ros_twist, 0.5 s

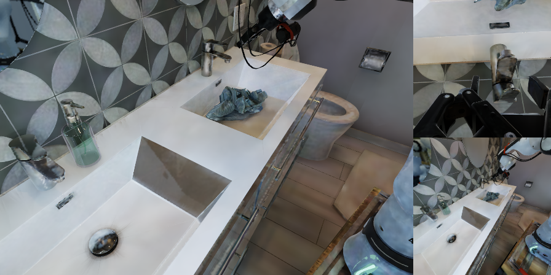R 710 -238 169, 62 18 -76, -25 97 3, 61. Camera 61 493 518, 58 -49 -65, -64 -77 1

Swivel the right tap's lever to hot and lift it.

twist: {linear: {x: 0.049, y: 0.032, z: 0.005}, angular: {x: 0.01, y: -0.07, z: 0.03}}
gripper: {position: 0.061}
